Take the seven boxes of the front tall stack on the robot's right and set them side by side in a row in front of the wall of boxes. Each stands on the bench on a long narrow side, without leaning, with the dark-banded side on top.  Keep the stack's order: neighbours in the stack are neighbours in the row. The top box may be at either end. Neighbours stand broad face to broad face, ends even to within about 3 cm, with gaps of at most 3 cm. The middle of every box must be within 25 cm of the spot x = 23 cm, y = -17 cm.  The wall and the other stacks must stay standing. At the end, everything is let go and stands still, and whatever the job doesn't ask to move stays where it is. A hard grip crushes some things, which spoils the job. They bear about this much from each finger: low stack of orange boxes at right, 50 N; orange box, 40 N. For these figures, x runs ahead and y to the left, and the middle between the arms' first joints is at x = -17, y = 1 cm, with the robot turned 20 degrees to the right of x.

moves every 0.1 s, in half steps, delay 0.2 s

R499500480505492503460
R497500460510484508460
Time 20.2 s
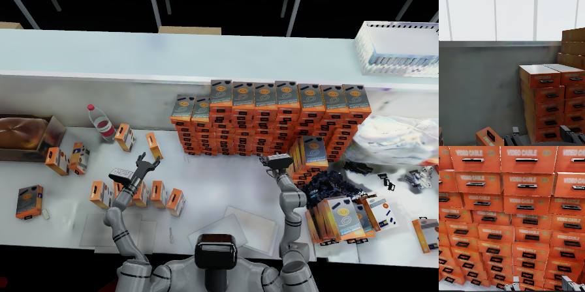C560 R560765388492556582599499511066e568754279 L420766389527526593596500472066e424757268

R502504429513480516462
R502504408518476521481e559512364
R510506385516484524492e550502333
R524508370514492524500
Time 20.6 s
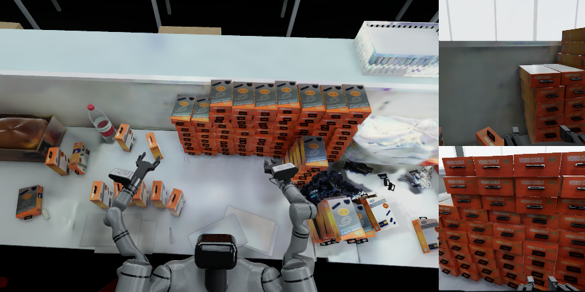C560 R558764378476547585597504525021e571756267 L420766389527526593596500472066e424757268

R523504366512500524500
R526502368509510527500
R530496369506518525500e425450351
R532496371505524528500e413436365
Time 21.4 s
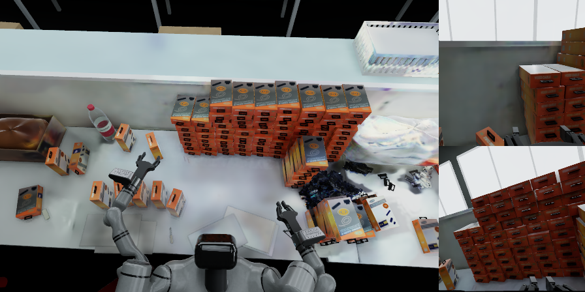C560 R567763327473524593593531519017e555743211 L420766389527526593596500472066e424757268

R558490380501528542500e473428452
R562492378498526547500
R571490386499522551500
R577488395501518555500
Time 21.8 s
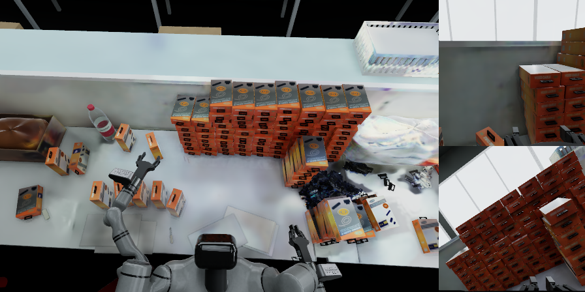C560 R578761302487518598583556501017e544731202 L420766389527526593596500472066e424757268

R588490412502514557500
R592490425502510560500
R603494448504508560500
R612496464504506560500
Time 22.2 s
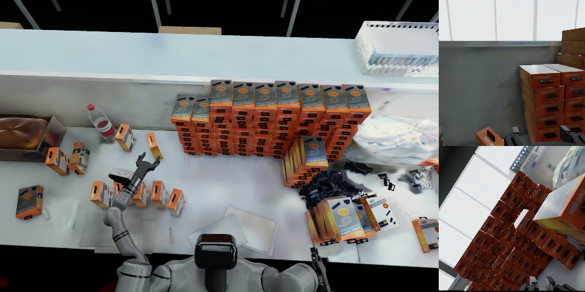C560 R595760282494513599552585492017e554725197 L420766389527526593596500472066e424757268

R608496489505504552500
R602498504506502544500
R569498512505500530500
R546496516503498518500
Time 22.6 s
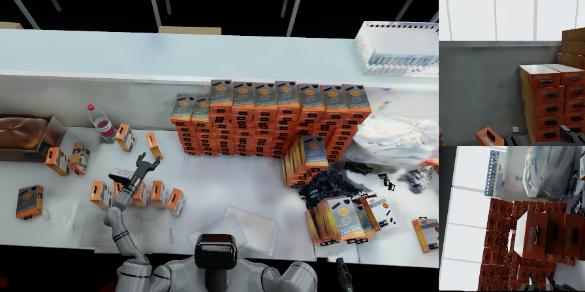C560 R617761275496508600512599492017e576725201 L420766389527526593596500472066e424757268

R520498509501498508500
R505498505
hold
hold
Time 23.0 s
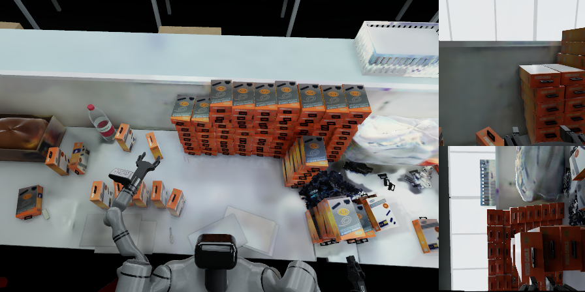C560 R625760276495506600500600494017e588728209 L420766389527526593596500472066e424757268

hold
R514500522500504500500
R530500543500506500500
R529502564502506500500
R522502579502506500500
R509502565
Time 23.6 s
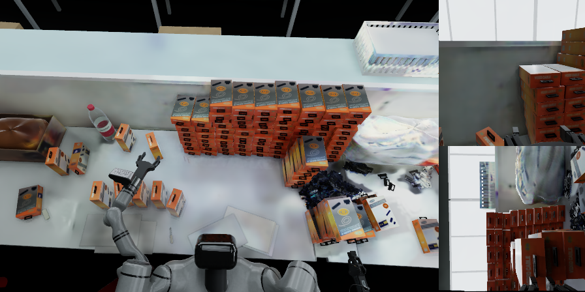C560 R628761282498506600500600494017e587728208 L420766389527526593596500472066e424757268

R505502542
R503502520500500500493
R500502510500500500493
R499502504498500500491
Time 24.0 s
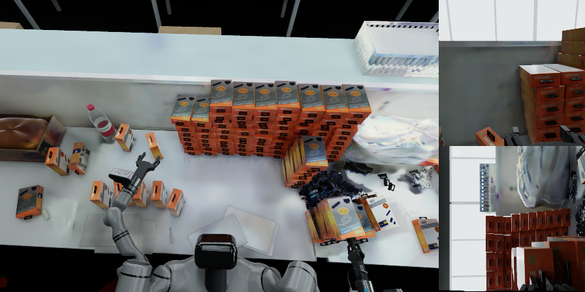C560 R631761294500505600500600495016e586730209 L420766389527526593596500472066e424757268

R498502502498500500493
R500484500500500500495
R500464500
R502454498
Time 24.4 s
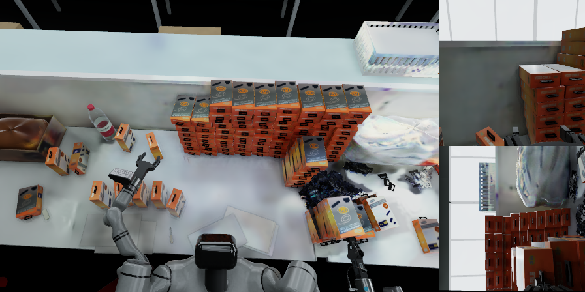C560 R630761295500506600500600494002e586729208 L420766389527526593596500472066e424757268

R504456497
R504472499
R502488500
R502496500
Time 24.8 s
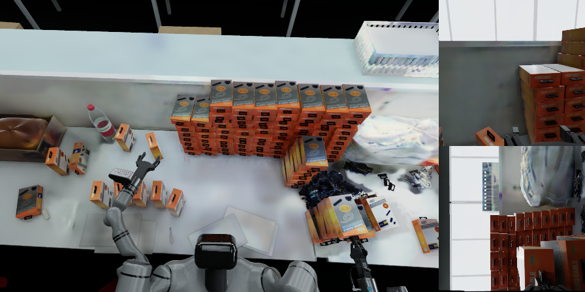C560 R630754295499506600500600494002e584726205 L420766389527526593596500472066e424757268

R502496500
R502496500
R500496500
R500496500
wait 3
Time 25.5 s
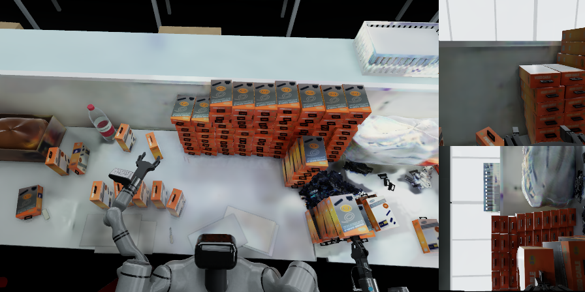C560 R630753294500506600500600494002e584725205 L420766389527526593596500472066e424757268

hold
R479496510497496496500
R459492521493490493500
R427492537488484492500
R411494548484482491500
R395496559484482499500
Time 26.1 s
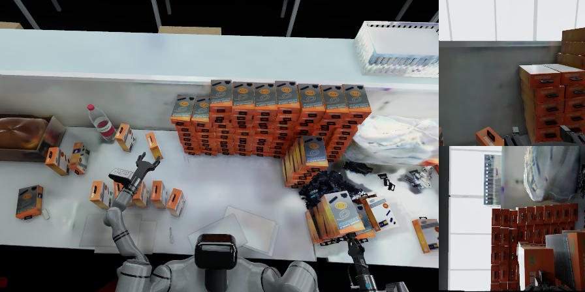C560 R624751298495508600504600492002e582723203 L420766389527526593596500472066e424757268

R394502567483486505500
R395510573483490509500e488490492
R400514576486494513500e500500500
R402520580489496516500
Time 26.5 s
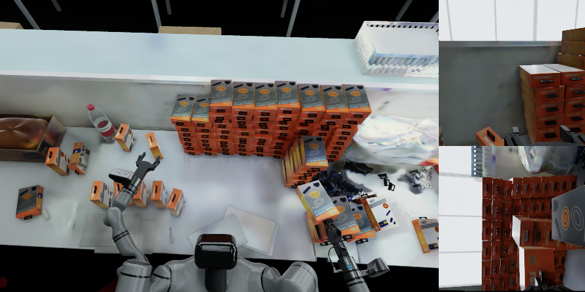C560 R603750311483519597504598482002e580718199 L420766389527526593596500472066e424757268

R403524582489496516500
R405530584492496512500
R405532584495496507500e551540548
R405534582500494500500e554550564
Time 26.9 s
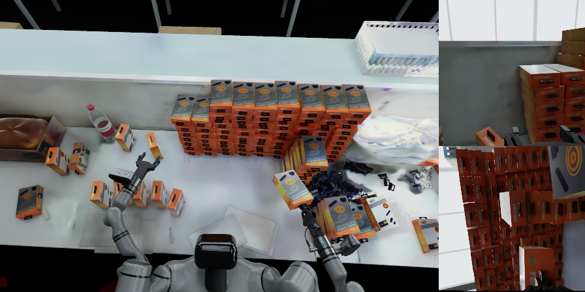C560 R583755327478525594492596473002e584719202 L420766389527526593596500472066e424757268

R400534580505492491500
R398538577505490483500
R395536573508486474500
R394536567510482462500
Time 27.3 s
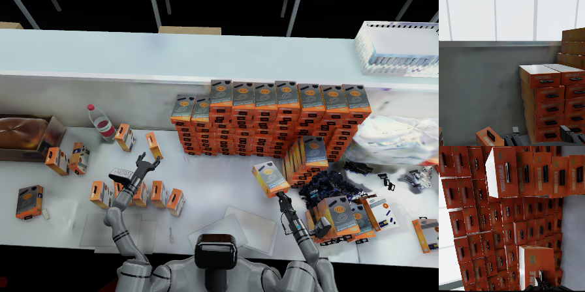C560 R563764343474527593493595471002e595728216 L420766389527526593596500472066e424757268

R391538562512482453500e535542664
R390534554513480447500
R389532548513478445500
R391528539510478443500
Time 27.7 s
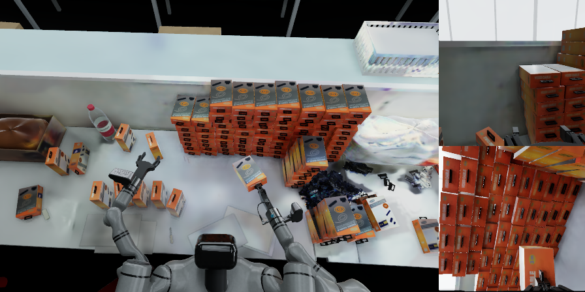C560 R542774355471530591525594477002e604736244 L420766389527526593596500472066e424757268

R394526531510478443500
R396522522509476446500
R400524518508476444500
R401522513506476444500
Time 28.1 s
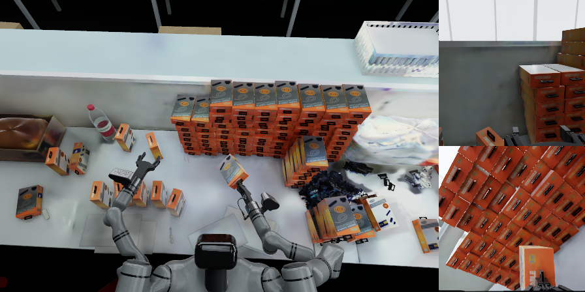C560 R522781362471537588565575490002e596742272 L420766389527526593596500472066e424757268

R400522509504474444500
R397522506504472444500
R399524501502472443500e390488566
R398526496499472447500
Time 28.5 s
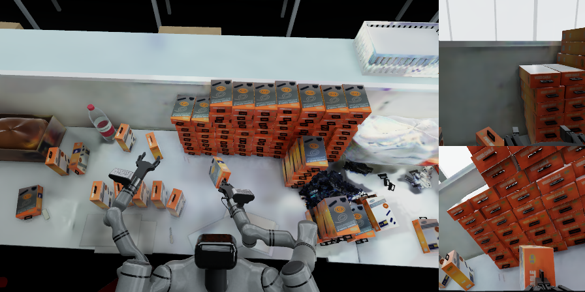C560 R504788365474546585591541505002e579743291 L420766389527526593596500472066e424757268

R400528495498474454500
R415534492500480465500
R427538490500486478500
R459544477496492489500e450494503
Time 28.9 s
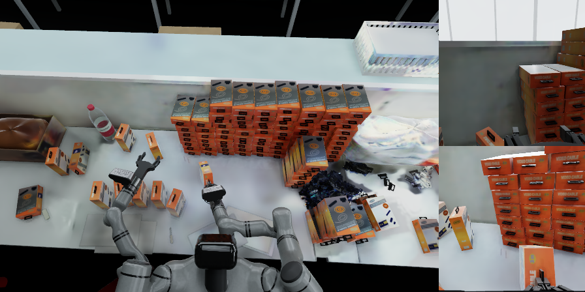C560 R486795365478556580597506522002e558740301 L420766389527526593596500472066e424757268

R483542462493496497500e478498500
R507540458491498495500
R512540453489500494500
R515552447485500495500
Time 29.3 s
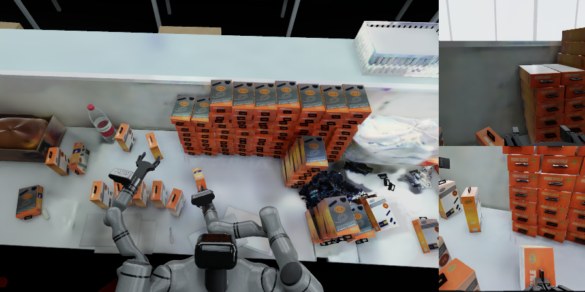C560 R480803360478560577596500527002e549739301 L420766389527526593596500472066e424757268

R515554447483500495499
R514556453485500495500
R513558457485500495500
R510560464485500495500
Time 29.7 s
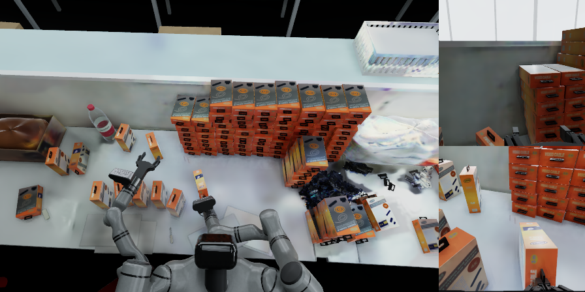C560 R482812351480568571596500527002e550742299 L420766389527526593596500472066e424757268

R509558470485500496500
R506548477489500496500
R503536483491500495500
R500520490
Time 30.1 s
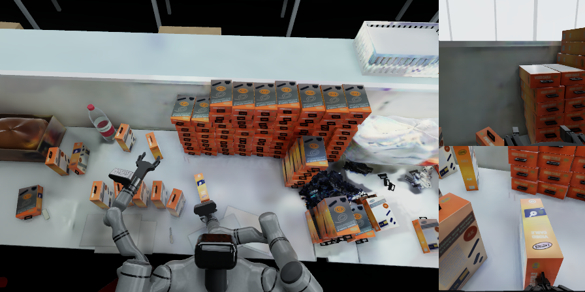C560 R484823345483575563596500527002e549744297 L420766389527526593596500472066e424757268

R499506496
hold
hold
R500500498500498500515
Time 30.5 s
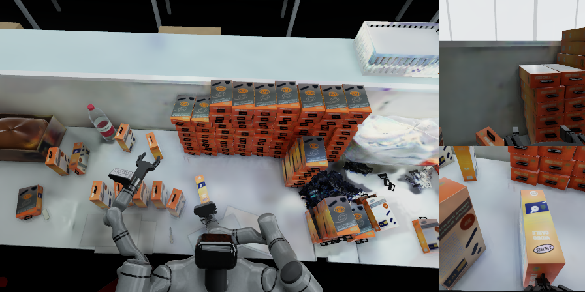C560 R485827343484578561596499526002e548744296 L420766389527526593596500472066e424757268

R500500498500498500515
R508482488498500500511
R516466477494500501500
R559460488492506522500
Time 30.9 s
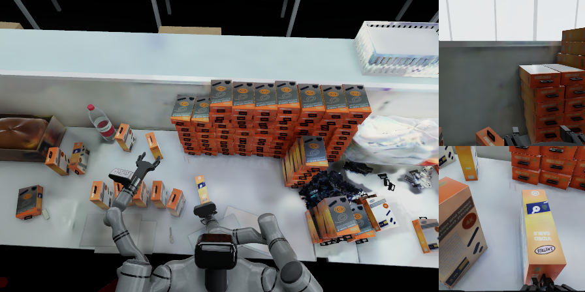C560 R484826342483578560596500527014e551744296 L420766389527526593596500472066e424757268

R602460502493512542500
R650468510493522550500
R654470499491526552500
R655470483488530549500e682456357
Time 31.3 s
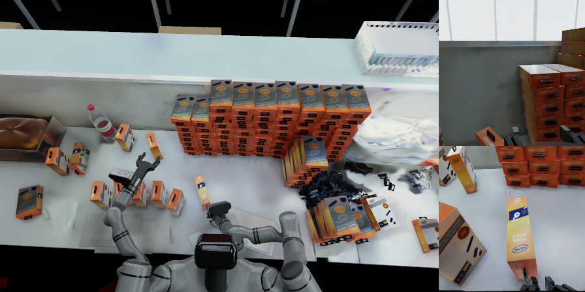C560 R495818339468576557595523522015e572741294 L420766389527526593596500472066e424757268

R649466472486532547500e642446337
R642466453485534543500
R636466442488532537500
R623464428492532534500
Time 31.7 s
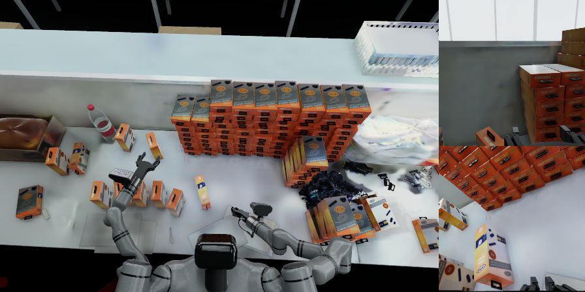C560 R523810336454566559581558499015e605733268 L420766389527526593596500472066e424757268

R620462420493534530500
R612462411493534528500
R606460410496534525500
R603460407500534520500
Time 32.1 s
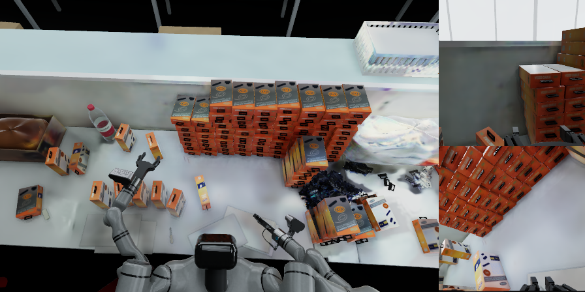C560 R547801324453557568562575479015e609722232 L420766389527526593596500472066e424757268

R600456407503534518500
R598454410507534517500e409460406
R599454414509534517500e412472428
R599456418511532514500
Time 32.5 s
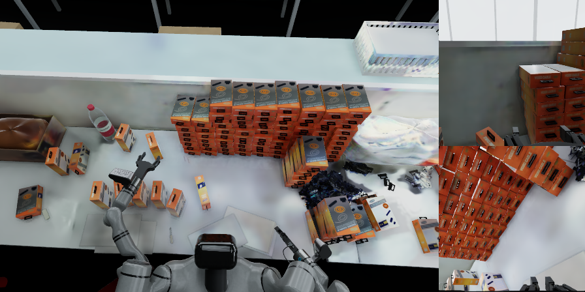C560 R569792307463549579545584469015e596711207 L420766389527526593596500472066e424757268

R603452425514530512500
R611452436519530513500
R617454447521532515500
R623458470525532516500e496554513
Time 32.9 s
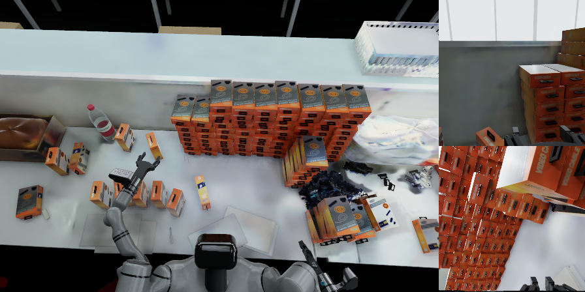C560 R590783291478539589530590468015e584709198 L420766389527526593596500472066e424757268

R628462488530532519500e509572529
R616472512532530521500
R608480528532528519500
R577486531525520514500
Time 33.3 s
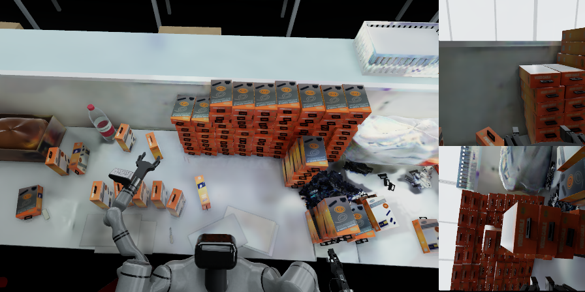C560 R617775284497521598511597479015e584718202 L420766389527526593596500472066e424757268

R552492528518514511500
R523496516509506507500
R505498507
hold
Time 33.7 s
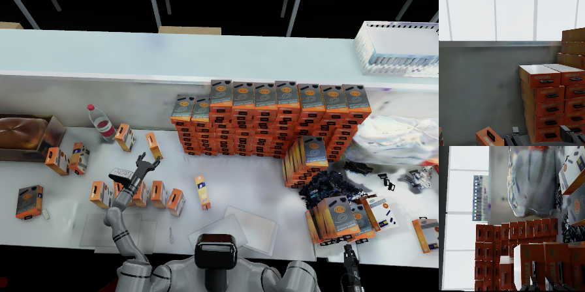C560 R632773289509507599500600493015e589729210 L420766389527526593596500472066e424757268

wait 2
R499498516
R502496532502498500500
R503498542
R504500548
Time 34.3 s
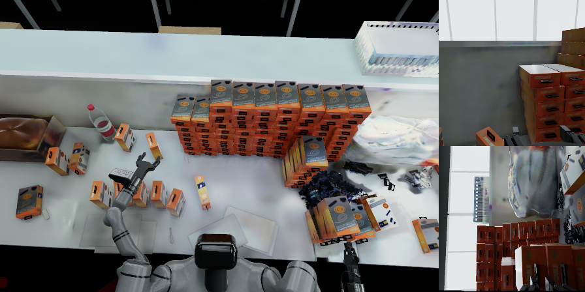C560 R632773291509506599499600494015e589730211 L420766389527526593596500472066e424757268

R503500540
R503500528
R502500514500500500494
R501500506500500500494
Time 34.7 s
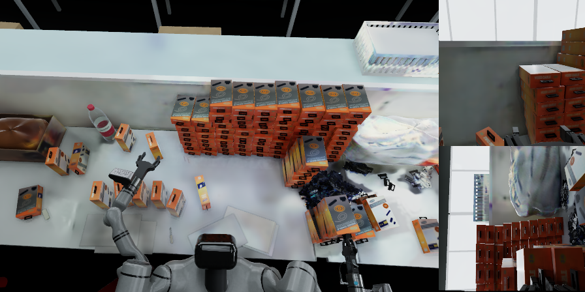C560 R633773299509505599499600495015e590731212 L420766389527526593596500472066e424757268

R501500504500500500492
R501500504500500500493
R500480502500500500495
R500462502
